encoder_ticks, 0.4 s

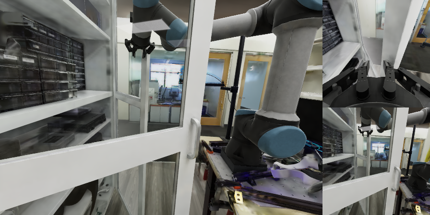R joints -182 -90 102 -137 -149 51, 536 -98 244, 26 -87 -42, -96 -29 0, 36. Camera 381 585 121, 4 -98 -20, -100 -5 6
-25,1027,3211,487,353,2627,36

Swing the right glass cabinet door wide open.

-51,994,3248,461,363,2600,36
